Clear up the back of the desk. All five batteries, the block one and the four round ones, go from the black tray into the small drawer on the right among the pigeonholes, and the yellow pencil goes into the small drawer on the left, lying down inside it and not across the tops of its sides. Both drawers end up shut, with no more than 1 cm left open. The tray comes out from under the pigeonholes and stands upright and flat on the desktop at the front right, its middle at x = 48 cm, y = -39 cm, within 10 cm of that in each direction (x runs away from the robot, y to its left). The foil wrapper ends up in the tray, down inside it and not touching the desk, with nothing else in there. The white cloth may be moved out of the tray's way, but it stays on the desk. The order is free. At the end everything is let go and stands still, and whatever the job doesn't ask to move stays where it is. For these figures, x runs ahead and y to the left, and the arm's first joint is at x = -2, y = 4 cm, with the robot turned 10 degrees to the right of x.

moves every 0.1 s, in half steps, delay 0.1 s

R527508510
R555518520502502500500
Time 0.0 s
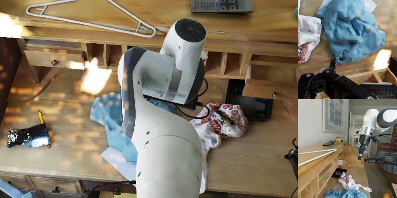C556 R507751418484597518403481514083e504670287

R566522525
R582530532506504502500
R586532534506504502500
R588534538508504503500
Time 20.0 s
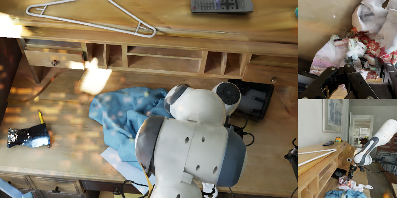C556 R551822436497596529400499491034e519685339

R502522468494496500500
R502522474
R499522480
R499522482
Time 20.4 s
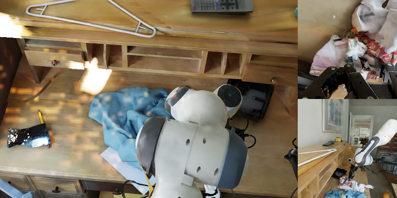C556 R551822434496596529401500489034e519684338

R499522482
R499522484
R499522484
R499522484
R499522484
R501510492496500500533
R500498498496500500533
R500498500496500500530
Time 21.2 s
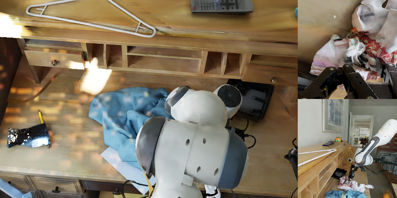C556 R551823434496596529401500489046e519684338

R500498500496500500521
R499460490496500502512
R501424480
R511414483498518506500
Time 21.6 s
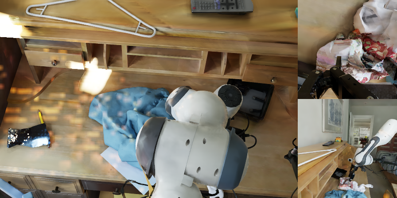C556 R551822433496596528401500488067e519684337

R521416489499536508500
R524440496499548510500
R526466504499552512500
R527486510499554514500
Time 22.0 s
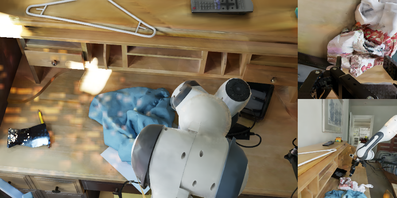C556 R556810432498595530400496506067e517680330

R531496516499556514500
R533500522499558514500
R536500533501558514500
R537506539501558514500
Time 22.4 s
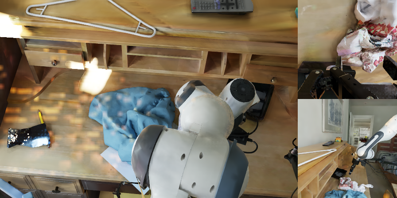C556 R561809432499595531406489531067e517680330

R539510543501558514500
R541514545501558514500
R541516545501558512500
R541516547501558512500
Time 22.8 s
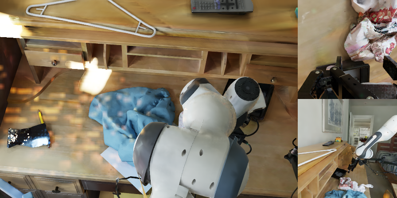C556 R565809433501595531416484552067e518681332

R541514547503560512500
R539512545503560512468
R539512543501560512468
R537512541501560512471
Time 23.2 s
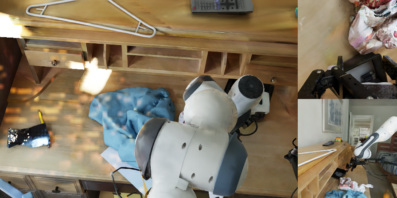C556 R571811436504595531437478575055e518683336

R535512538501558512480
R532512536501558512490
R532510534499558512500
R532510534499558514500
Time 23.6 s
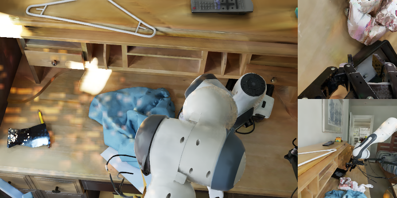C556 R575812438506595531458474587035e518685339

R530510534499558514500
R530512534499558514500
R530512534499558514500
R530516534499558514500
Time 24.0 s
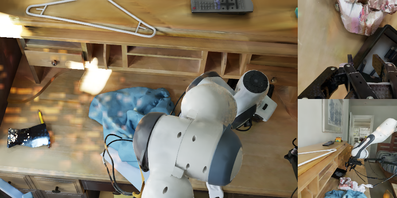C556 R579812439508595530485472595035e517687342

R530518536499558514500
R532522536499558514500
R531526538499558514500
R527532538497548510500
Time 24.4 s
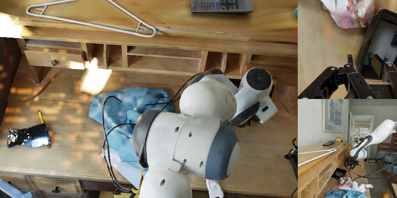C556 R583814440509596528513471595035e517690346

R521532538498534506500
R516532535498524504500
R512528533498518504500
R510524531498516504500
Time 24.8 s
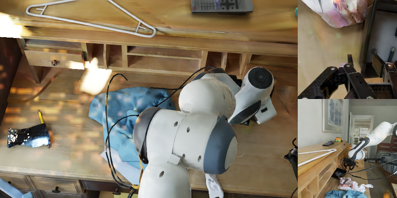C556 R585818442510596526528472592035e517694350

R510520529498516502500
R512520529500516502500
R510518527500514502500
R508512525500510502500
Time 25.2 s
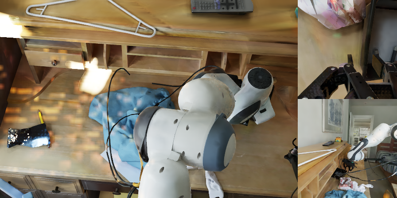C556 R586821443510596526533473590035e517696352

R508508523498508500500
R506504522498506500500
R507502520498506500500
R505502520
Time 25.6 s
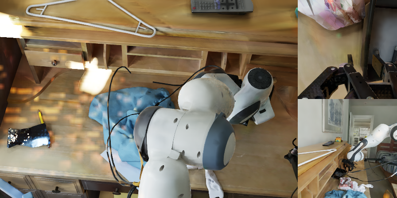C556 R587822444510596525535473590035e517697353

R505504516
R501504512
R502504506
hold
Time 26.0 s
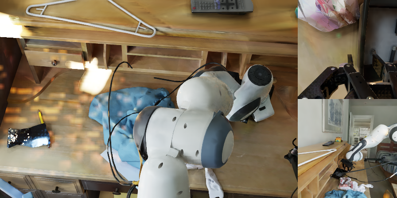C556 R587822446510596525537473589035e516699355

hold
R500498496
R500496496
R498496496
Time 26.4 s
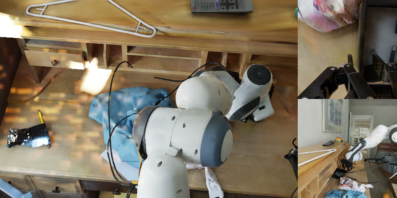C556 R587823447511596524537473589035e516700355

R498496498
R498498498
R498496498
R496496498
R496496498
R496496498
R496496498
R504512504498498502500
R509524511496496504500
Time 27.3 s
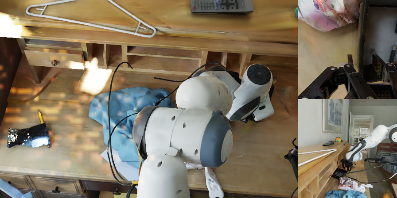C556 R587823447511596524536474589035e516700355

R517532515496496504500
R523534520496496502500
R523540522496496502500
R517542521496496500500
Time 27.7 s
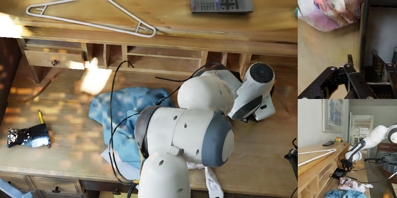C556 R588824447508597522536477590035e517701356

R513540521496496500500
R511536519
R511534517
R511532517498498502500
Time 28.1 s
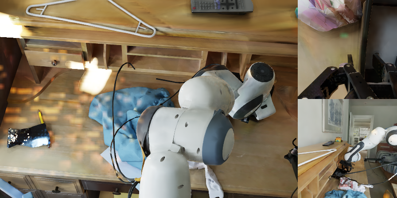C556 R589828448508598520535479591035e518704359

R511530515
R511526515
R511522515
R509520513
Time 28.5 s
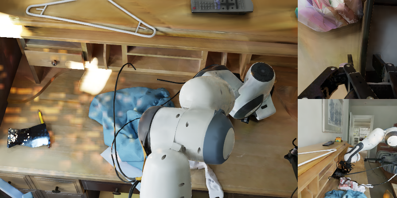C556 R589830448507598519535480591035e519706360

R507518513
R507518511
R507516511
R507514509
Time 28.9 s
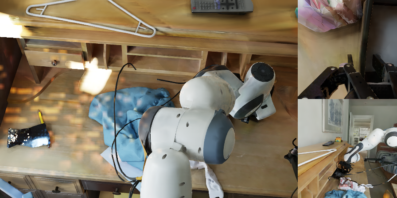C556 R589831449507598519535480591035e519707360

R508510507
R504506506
R502502504
hold
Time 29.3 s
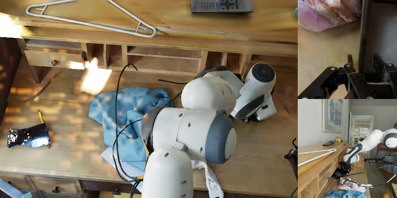C556 R590833450507598519535480591035e520708361

hold
hold
hold
hold
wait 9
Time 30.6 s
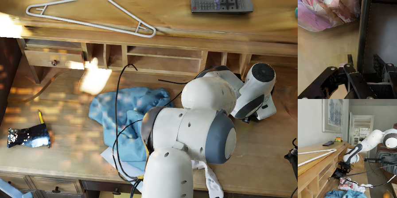C556 R590833450507598519535480592035e520709361

hold
R498498498
R498498498498500500466
R498498498498500500466
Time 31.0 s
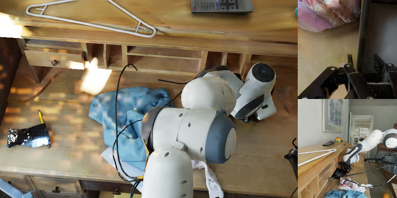C556 R590833450507598519535480592033e520709361

R498498498498500500469
R498498498498500500479
R498498498498500500488
R498496504500500500494
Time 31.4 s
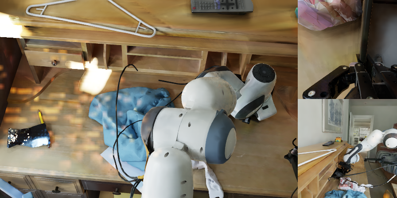C556 R590833450507598519535480592007e520709361

R498496502500500500494
R500496502500500500494
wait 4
R512488497500496498494
R524480494500494498494
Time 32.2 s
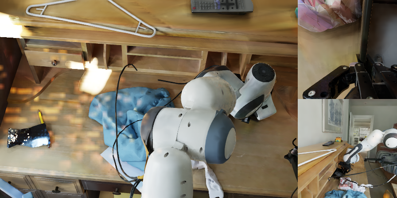C556 R590832450507598519535480592007e520708361

R537472488500490498494
R545468485500488500494
R554464480500484502494
R556460478500484502494
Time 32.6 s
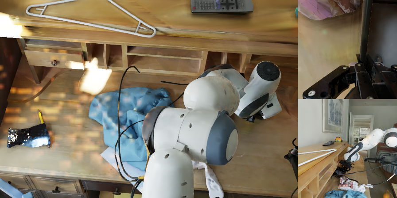C556 R594828449507598519531480593007e521707360

R554454470500482502494
R549450463500480500494
R522454447500484500494
R497458434500488500494
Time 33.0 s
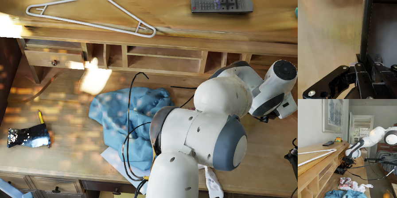C556 R602821444505598519524480595007e525703356

R461474421500500502494
R438484416500510502494
R442492432500510500494
R452496443500520498494
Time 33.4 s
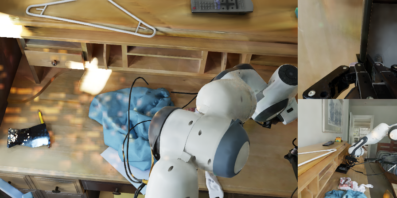C556 R598817434503598519524481595007e523695350

R463498451500530496494
R479500454500540494494
R487500457502544494494
R482500443502544494494
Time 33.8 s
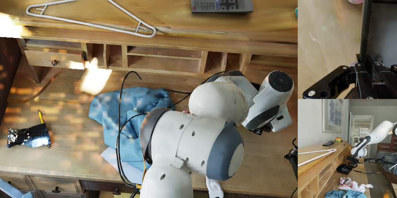C556 R593817429505598518535482592007e519691346

R475500428502542496494
R464502415502534496494
R456502407502528496494
R461500423502520496494
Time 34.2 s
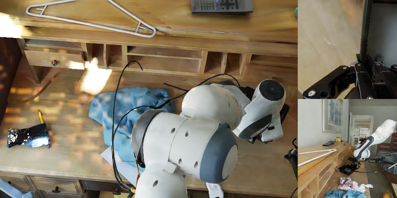C556 R589818419509598515551482584007e515688343

R463502421504516496494
R465504419504512496494
R473504430504510496494
R475512426504504496494
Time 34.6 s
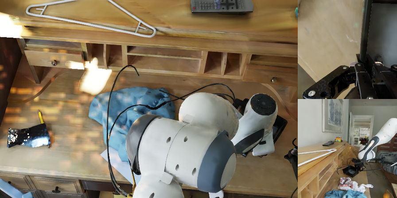C556 R584820408510598514557482580007e513683337

R477518430504500496494
R482518439504496496494
R486524447506492496494
R491524457506490496494
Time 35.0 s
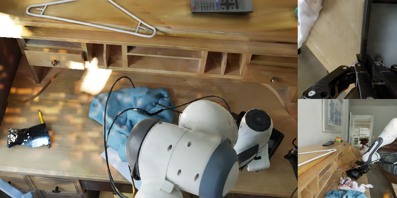C556 R580824397510599513557483580007e514681333

R496522464506488496494
R504512476506492496494
R505508482506492494494
R507506486506492494494
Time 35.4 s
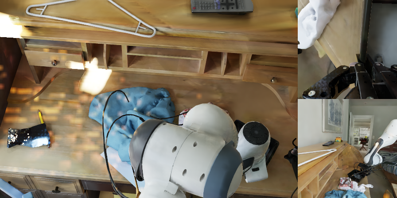C556 R577829392509599514554483583007e515681332

R507508486506492494494
R507508486504494496494
R509508487504494494494
R509508487504494494494
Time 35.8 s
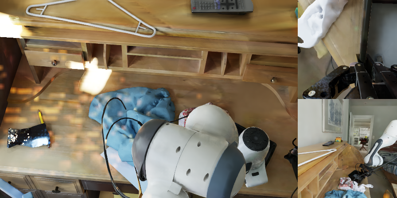C556 R576831390508598516550483585007e517681332

R509510487504494494494
R511508489502496494494
R515504491502498494494
R514502495502500494494
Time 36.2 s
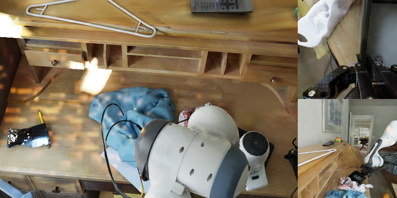C556 R576832388507598517548482586007e518681332

R514500497502500494494
R514500497502500494494
R514500497502500494494
R512500497
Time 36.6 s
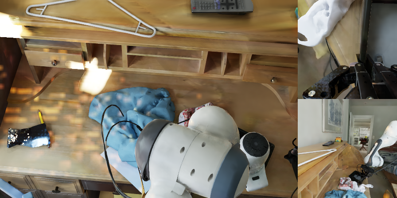C556 R576832388508598518547481586007e518681332

R508502497
R506502498
hold
hold
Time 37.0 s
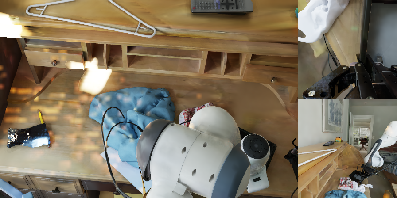C556 R578832388509598518547480586007e519681332

hold
hold
R500502500498500500524
R500502500498500500524
R500502500498500500522
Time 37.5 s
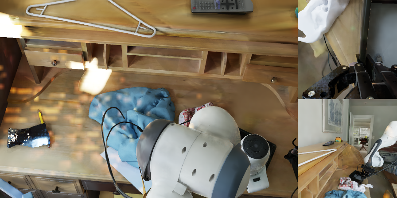C556 R578832388509598518547480586013e519681332

R500502500498500500513
hold
hold
hold
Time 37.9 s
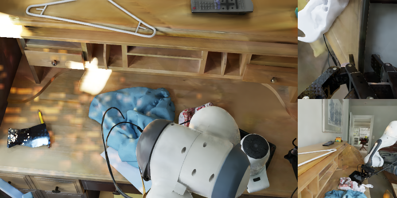C556 R578832388510598518547480586030e519681332

hold
hold
hold
hold
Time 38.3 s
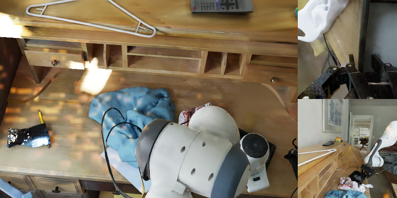C556 R578832388510598517547480586030e518681332

hold
R496462498
R494426494498498500500
R492412503490486495500
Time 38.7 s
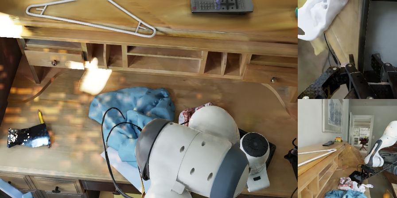C556 R579831388511598516546481586030e518681331

R481410515484476493500
R476428522479470491500
R482446531477468490500
R492462536473466488500
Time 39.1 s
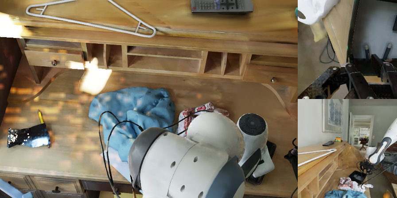C556 R580819390517598508534487593030e514677324

R503468540471464486500
R511474541467464484500
R517480541467464480500
R519484541465462480500
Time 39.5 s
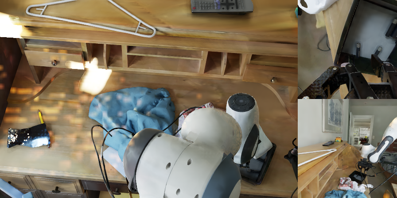C556 R580814396523597498516498599030e512677325

R519486541465462478500
R519488541463460477500
R517488539463458479500
R516486537463458479500
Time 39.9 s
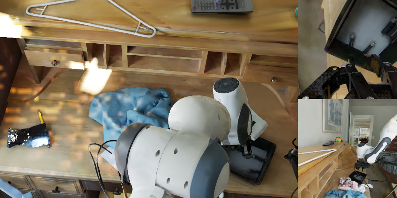C556 R582811402536593489499513599030e508679331

R514486535463458479500
R510486529463458477500
R506484522463458477500
R505484518464458475500
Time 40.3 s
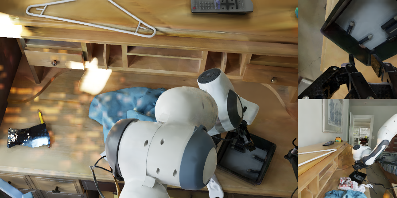C556 R584809407549585482483529594030e503682337

R505482518464460475500
R506480524463460477516
R508480531463460477516
R513478539463458477513
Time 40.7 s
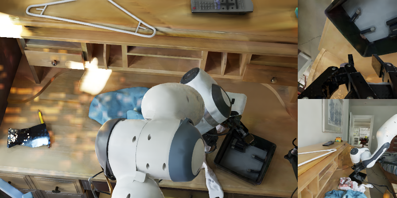C556 R584806411564575481471546584037e498685340

R517478545463458477500
R521478552463458477500
R520476556461460477500
R520474558461460477500
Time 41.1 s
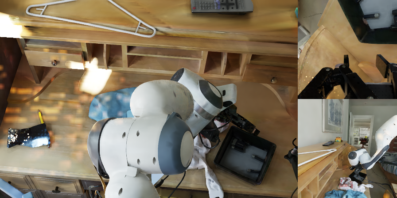C556 R586802418576563485463561570046e493688344

R520472559462460475500
R520472561462458475500
R520474559461458477500
R522476562461460477500
